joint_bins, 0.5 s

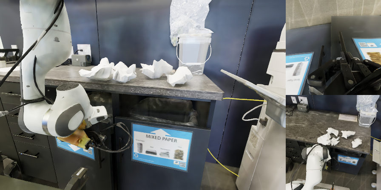R joints 15 65 -1 -119 17 205 7, 541 82 -289, 35 -4 -93, 16 99 2, 13. Camera 35 -250 151, 93 21 -31, 23 -97 2

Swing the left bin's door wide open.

143 116 137 105 156 118 150 1
